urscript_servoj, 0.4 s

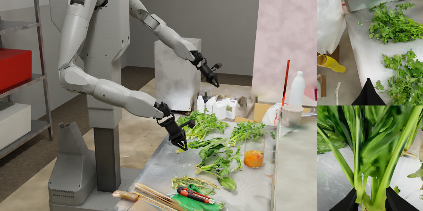R joints 7 -29 8 81 -29 -39 3, 520 -372 104, 53 8 -84, 8 -100 -5, 31. L joints 33 51 -66 -86 65 20 -13, 640 233 234, 66 -26 -70, -38 -92 -1, 0. Torso joints -144. Base. Head -17 66. Camera 694 -1955 893, -18 92 -34, 98 19 0
servoj([0.1143, -0.4982, 0.1480, 1.4167, -0.5005, -0.6820, 0.0485]) # right
rq_move(166) # right
servoj([0.5840, 0.8833, -1.1524, -1.5064, 1.1428, 0.3543, -0.2230]) # left
rq_move(255) # left
set_torso([-0.144])
set_base([0.000, 0.000, 0.0000])
set_head([-0.2948, 1.1529])

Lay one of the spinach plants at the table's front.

servoj([0.1912, -0.3460, 0.0402, 1.5139, -0.6245, -0.7761, -0.2509]) # right
rq_move(172) # right
set_base([0.000, 0.000, -0.0004])
